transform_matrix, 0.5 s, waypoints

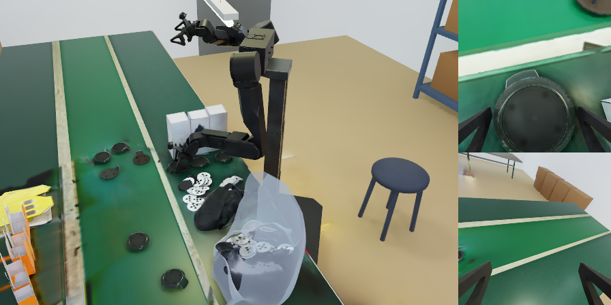R 581 -202 530, 96 0 -29, 9 -95 30, 99. L 447 234 19, 52 23 -82, 39 -92 -1, 99. Base. Camera -201 1735 1205, 20 -80 -56, -97 -25 0
right matrix: 0.275 0.095 0.957 0.581 0.316 -0.949 0.003 -0.202 0.908 0.302 -0.291 0.530; gripper: 0.099
left matrix: 0.756 0.392 0.524 0.447 0.317 -0.920 0.231 0.234 0.573 -0.009 -0.820 0.019; gripper: 0.099
base: 0.000 0.000 0.000

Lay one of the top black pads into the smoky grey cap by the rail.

right matrix: 0.274 0.095 0.957 0.581 0.316 -0.949 0.003 -0.202 0.908 0.301 -0.290 0.530
left matrix: 0.775 0.400 0.489 0.443 0.339 -0.916 0.213 0.231 0.534 0.000 -0.846 0.036; gripper: 0.100
base: -0.001 0.000 0.001
